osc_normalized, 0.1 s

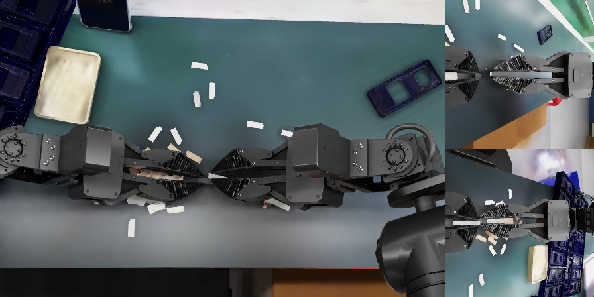R 271 -246 40, 3 78 -63, 100 -5 -1, 5. L 268 -214 19, -3 -86 -50, -100 4 0, 5. Camera 156 -209 850, 18 -5 -98, 1 -100 5

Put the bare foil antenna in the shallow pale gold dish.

[0.004, 0.004, 0.025, -0.043, -0.006, -0.003, 1.00, 0.002, 0.002, 0.013, 0.000, 0.000, 0.000, 1.00]
